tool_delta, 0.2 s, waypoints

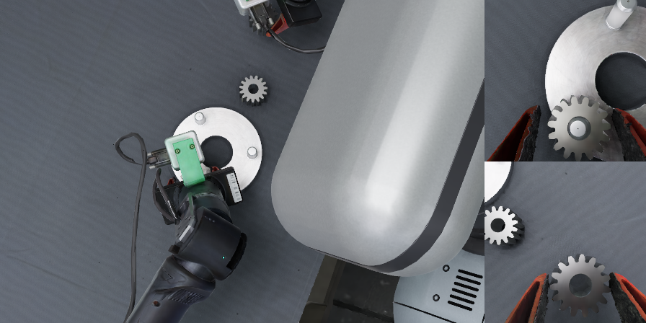R 31 889 364, -42 89 -17, -38 0 93, 42. L -69 929 133, -15 88 45, 95 0 30, 51. Camera 960, 0 99 17, 100 0 0

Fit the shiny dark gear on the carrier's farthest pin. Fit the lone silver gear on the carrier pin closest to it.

R500500500500500500488 L500500500500500500506
